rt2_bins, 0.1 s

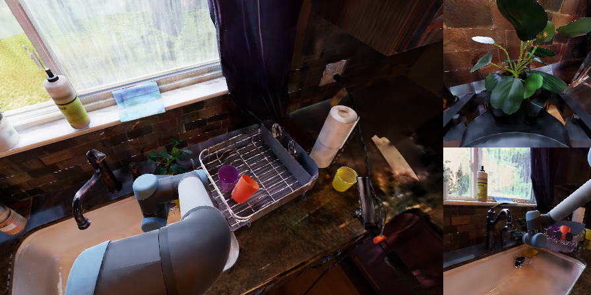R 754 -35 33, 87 -39 -28, -41 -91 0, 85. Camera 151 -1 861, 58 -26 -77, -41 -91 0

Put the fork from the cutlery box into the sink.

0 123 130 128 128 128 128 0
